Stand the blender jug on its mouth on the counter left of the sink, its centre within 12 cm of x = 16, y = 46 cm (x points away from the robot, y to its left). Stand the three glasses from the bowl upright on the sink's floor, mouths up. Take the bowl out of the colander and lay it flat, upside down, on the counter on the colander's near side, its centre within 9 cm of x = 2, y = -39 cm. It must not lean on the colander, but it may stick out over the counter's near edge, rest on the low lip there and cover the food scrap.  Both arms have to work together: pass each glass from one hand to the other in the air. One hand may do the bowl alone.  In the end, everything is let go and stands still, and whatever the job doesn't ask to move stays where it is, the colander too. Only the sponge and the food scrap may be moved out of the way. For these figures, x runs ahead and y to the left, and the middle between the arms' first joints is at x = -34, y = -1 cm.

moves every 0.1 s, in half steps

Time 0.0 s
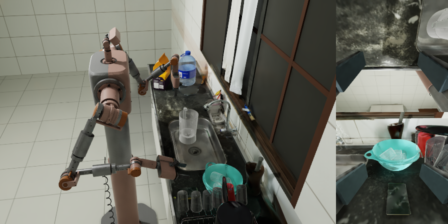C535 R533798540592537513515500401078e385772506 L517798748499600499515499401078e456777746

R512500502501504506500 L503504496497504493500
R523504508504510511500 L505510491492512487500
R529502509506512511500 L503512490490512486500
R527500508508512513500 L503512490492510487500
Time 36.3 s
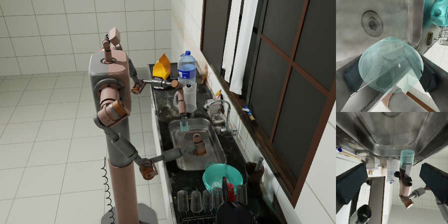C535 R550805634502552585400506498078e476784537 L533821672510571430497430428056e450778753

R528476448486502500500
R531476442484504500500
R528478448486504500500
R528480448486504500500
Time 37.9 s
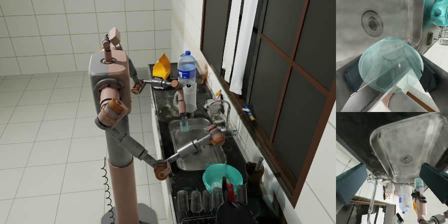C535 R572796588512587548401509510078e497770519 L533821672510571430497430428056e450778753

R526510437474510496500
R525508443478508497500
R523512443478508497500
R526514437474510496500
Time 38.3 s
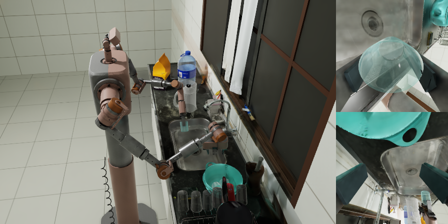C535 R577798576517593532402514514078e500766516 L533821672510571430497430428056e450778753

R523514443476508496500
R523514443476508496500
R524516435474510496500
R523514441477510494500e504496501
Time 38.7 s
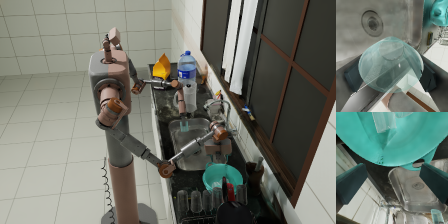C535 R582802563522597514403519518078e502764514 L533821672510571430497430428056e450778753

R520514450479508495500e501500506
R514514460482506497500
R513510466486506498500
R510508471488506498500
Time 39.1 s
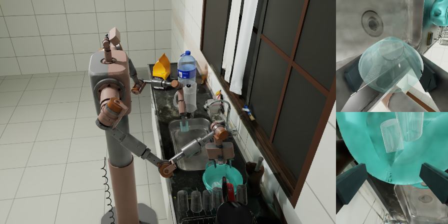C535 R585804554524597501405523520078e503763514 L533821672510571430497430428056e450778753

R510508475490504498500
R506504485494502499500
R503508494
R501512496
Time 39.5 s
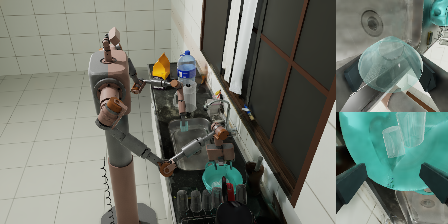C535 R586806552524597497405524520078e503763514 L533821672510571430497430428056e450778753

R501514496498502500500
R503512496e492510511
R500514498e492512511
R500512498
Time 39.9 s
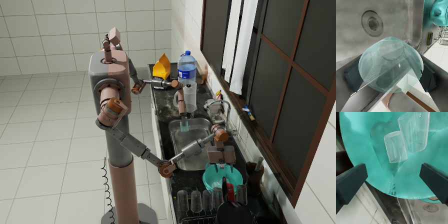C535 R587808550524597495406525521078e502764514 L533821672510571430497430428056e450778753

R500506500
hold
hold
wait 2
R500520500500498498495
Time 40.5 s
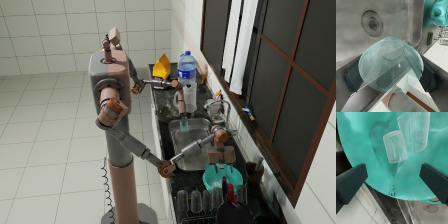C535 R587809550525597495406525521076e502765514 L533821672510571430497430428056e450778753

R500538500502496498495
R498536500504496501491
R498530500504498501492
R498524500
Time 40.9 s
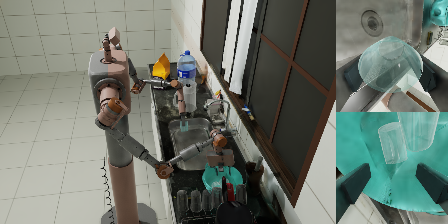C535 R587816551526597498405525519067e499767514 L533821672510571430497430428056e450778753

R498522498502498500500
R500518500
R498516500502498500500
R498514500
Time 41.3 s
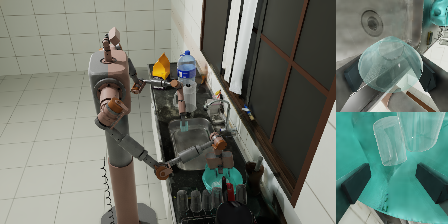C535 R587820551526597500405525518066e498768514 L533821672510571430497430428056e450778753

R500512500
R500510500
R500508500502498498500
R498506500
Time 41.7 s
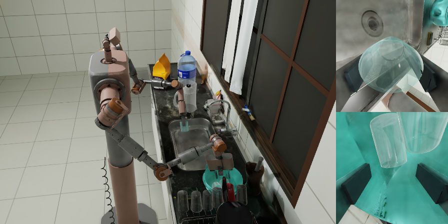C535 R586822551526597501405525517066e497769513 L533821672510571430497430428056e450778753

hold
hold
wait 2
R502502498 L499510508508500501500
R503504496500502502500 L498520516516500502500
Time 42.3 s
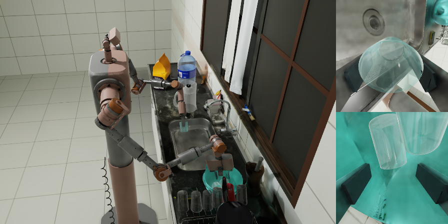C535 R586822551526597501405525517066e496769513 L533822672509572431498431427056e450778753

R503504496 L498520514516500502500
R503504496502502500500 L500518514516500500500
R503506496 L499522518518500501500
R503506496 L500518514514502502500
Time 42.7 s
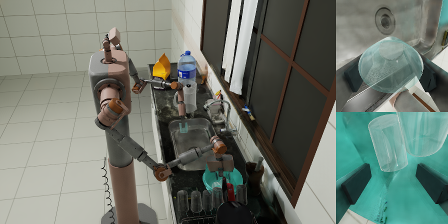C535 R587823550525597502405525518066e496769513 L532826676508581442499442419056e452776754

R503506496500502502500 L500518514514502502500
R502506498 L499522518518500503500
R502504498 L500518516516500502500
R502504498 L500518516516500500500
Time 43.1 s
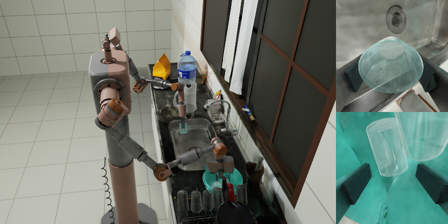C535 R587825549524597501405524520066e497769513 L532830680506588452500452412056e455775753

R502506498500502500500 L500522516518500501500
R502506498 L498518514514500502500
R502506500 L500518514514500502500
R500508500 L499522518518500503500
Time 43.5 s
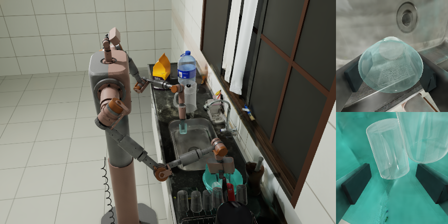C535 R587826549524597501405524520066e497769513 L532834683506592461500461408056e457774753

R500506500 L500518516516502502500
R502506500 L500518514516502500500
R502506500 L500520516518500501500
R500506500 L498518514514500502500
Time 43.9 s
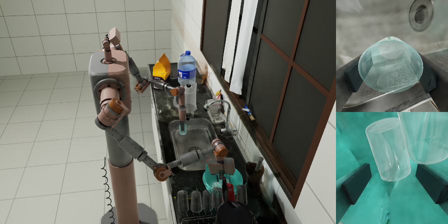C535 R588827548525597502405524521066e497769513 L531838686504596474500474404056e460773750

R502508500 L500518516514500502500
R502508500 L499522518518500503500
R502506500 L500518514516500502500
R502506500 L500518514516500502500
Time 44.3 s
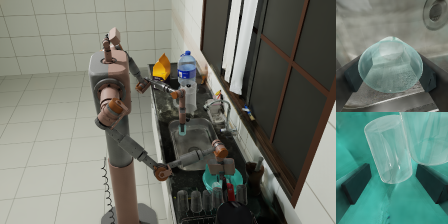C535 R589828548525597502405524521066e497769513 L531842690502599485501485401056e462772748

R502506500 L499522518518500501500
R500506500 L500518516514502500500
R500508500 L500518514514502502500e500508472
R502508500 L500522516516500502500e499510465
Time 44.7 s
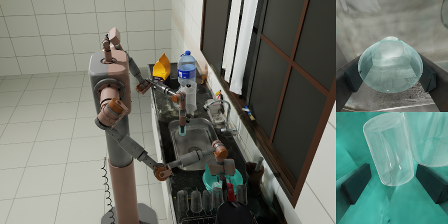C535 R589829548525597502405524521066e497769514 L531846693501600497500497400056e464772744

R502506500 L499516508510498502500
R502508500 L499520504
R502508500 L500526502504500501500
R502512500 L500524502
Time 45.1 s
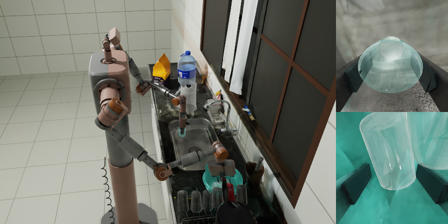C535 R590831548525597502405524521066e497769514 L531851695500600501502501400056e464773741

R502514500 L500518502
R500508502500500500495 L500510500500500500523e491508491
R500502502500500500495 L500502500500500500523e493508491
R500500500500500500489 L500500500500500500507
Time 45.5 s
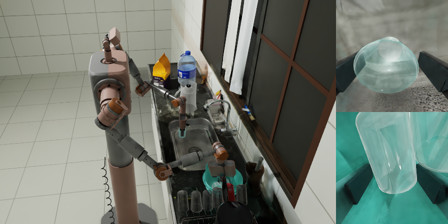C535 R590832549525597502405524521059e497770515 L531852694500600501501501400079e463774739

R500500500500500500489
R500500500500500500489
R500502500500500500495
R500500500500500500495
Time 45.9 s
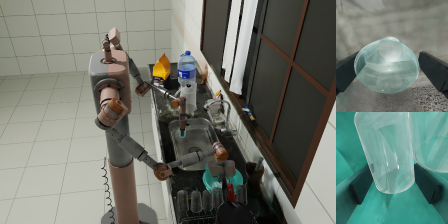C535 R590832549525597502405524521056e497769515 L531852694500600501501501400079e463774739

R504492501500500500495 L500488500
R508484501500500500505 L500476500
R506484501 L500478500
R506482501 L502478498
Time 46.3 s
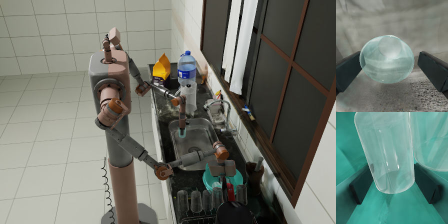C535 R590831548524597501405523521056e497769515 L531849694500600501500501400079e463774740

R508480501 L500474498
R508484501 L502478498
R508484501 L505478497496500499500
R508480501 L505474495494502499500
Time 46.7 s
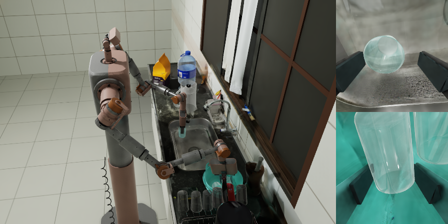C535 R592827549524597501405524521056e499767515 L531844693500600499500499400079e464773740

R508484501 L505482495
R506484503 L507484493494502497500
R504480503 L510480487492502497500
R502484502 L509484491494502499500
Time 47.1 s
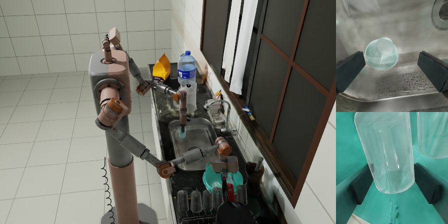C535 R593824549524597501405524521056e501766515 L532841691501600496499496400079e464773741

R502484502 L512484490492502499500
R499480504 L514482486490502498500
R501482504 L512486488492502497500
R499482504 L512486486490504497500
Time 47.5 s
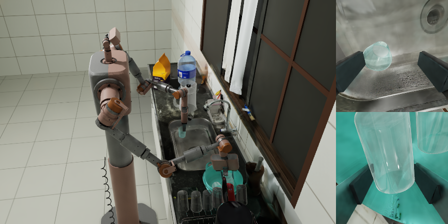C535 R593820550524597501405524520056e502765516 L535837688502599489497489401079e465772741

R497480504 L513482484488504498500
R499482504 L512484488492502499500
R499484504e500502510 L514484488492502497500
R499480504e500502512 L515482484490504497500
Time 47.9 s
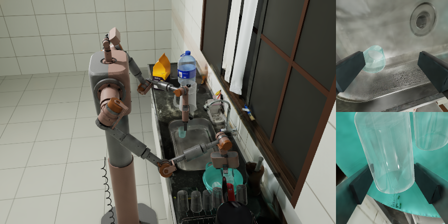C535 R593816550524597501405524521056e502765516 L537834686503598482494483402079e466771742

R499482506 L512486488490504498500
R497482506 L512486488490502498500
R497480506 L514482486490502498500
R499484504 L512484488492502497500
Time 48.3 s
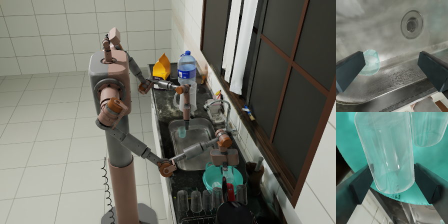C535 R592813552524597501405523520056e503764517 L540831683505597475491476403079e467771742

R499484504 L512484486490502497500
R497480504 L513484484488504498500
R497482504 L512486488492504499500e509490507
R499482504 L514484488492502497500e509490509
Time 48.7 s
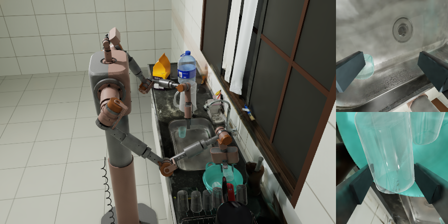C535 R592809552524597501405523520056e504764517 L543827679506595468488469406079e468770742

R499480506 L516482486490504497500
R499482506 L510486487492504499500
R497482504 L512484488490502498500
R497480504 L514482486488502498500
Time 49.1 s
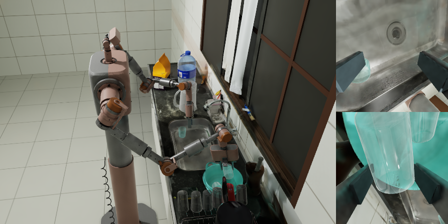C535 R591806553524597501405523520056e505763518 L545824677506592462485463408079e469768743

R499482504e502500514 L512484488492502499500
R499482506e502502516 L512486488492502497500
R497480508 L515482484490504497500
R497484504 L512484486490504498500
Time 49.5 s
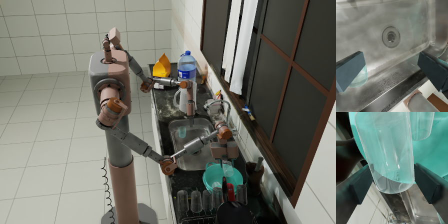C535 R591802554524597501405523521056e505763520 L548821674507589456482458411079e470768743

R500492502 L507492495
hold
hold
hold
R490492527508500501500
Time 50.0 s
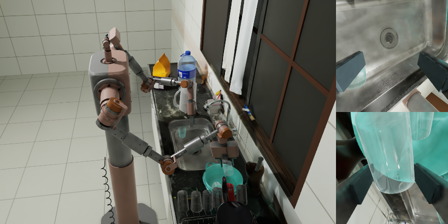C535 R591801555524597502405523521056e505762521 L548820674507589454482456412079e470767743

R479484556514498500500
R476484567516498500500
R476484567518498501500
R474488567518498501500
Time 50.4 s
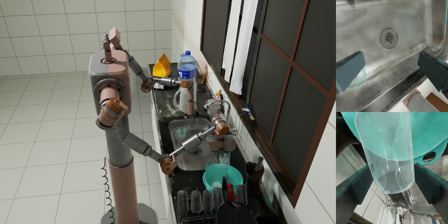C535 R587797568525596514405521523056e504764525 L548820674507589454482456412079e470767743

R473492569516498500500
R483496542510498500500e488514526
R485498542510498500500e486516528
R479502559514498500500
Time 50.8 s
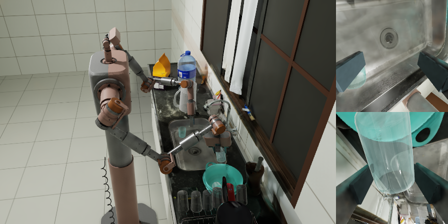C535 R582796579524594523405519524056e501767530 L548820674507589454482456412079e470767743

R483502542510498500500
R483506542510498500500
R479510559514500500500
R483508542512500502500
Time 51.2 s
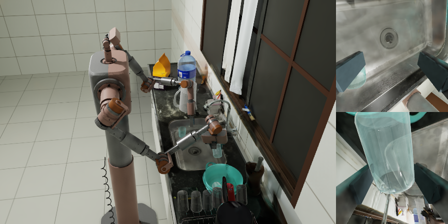C535 R578797589524592531404517524056e498771534 L548820674507589454482456412079e470767743

R481508548512498500500
R477514559514498500500
R483510546510498500500
R481512548510498500500
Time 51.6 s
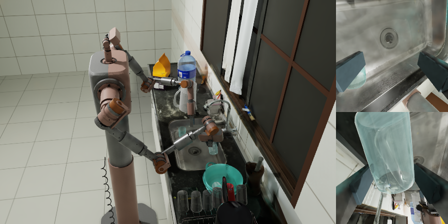C535 R574800599523589538404515524056e493774538 L548820674507589454482456412079e470767743

R477514559514498500500
R481510548512500502500
R481514546512500502500
R479518559516498500500
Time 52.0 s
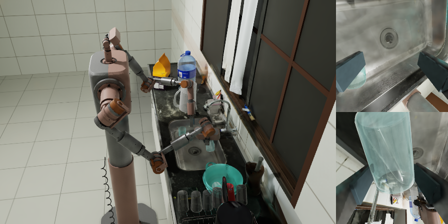C535 R571802610523585547404513525056e489777542 L548820674507589454482456412079e470767743

R481514546512498500500
R479516545512498500500
R477520557516498500500
R481516544512498502500
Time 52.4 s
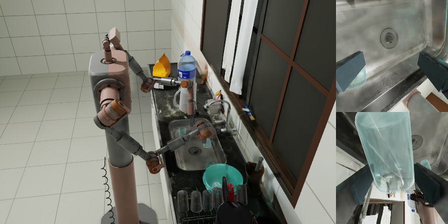C535 R567805620523580555404510525056e483780546 L548820674507589454482456412079e470767743

R481518546512498502500
R477524557516498500500
R481518544512500500500
R479522543512500502500
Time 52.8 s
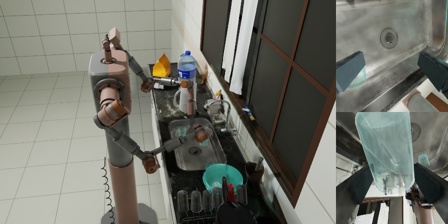C535 R563810630522575563404508525056e477782549 L548820674507589454482456412079e470767743

R477526555518498501500e475512502
R479522543514498502500e485508494
R480526539512498502500
R478528553516498500500
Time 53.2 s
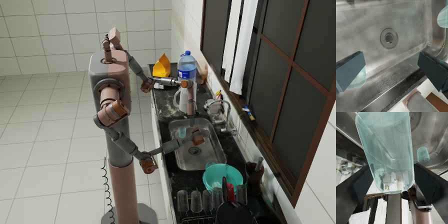C535 R560814640522567571403505525056e473784550 L548820674507589454482456412079e470767743

R484522540514500502500
R479522543514498502500
R477528555516498500500e486506502
R483520542512500502500e495504493
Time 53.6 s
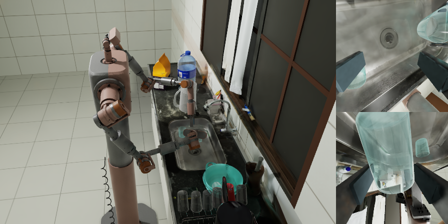C535 R555819650520559578403501524056e469785552 L548820674507589454482456412079e470767743

R484524538510498502500
R481528548512498500500
R487518534508500501500
R487516530506500503500e504498501
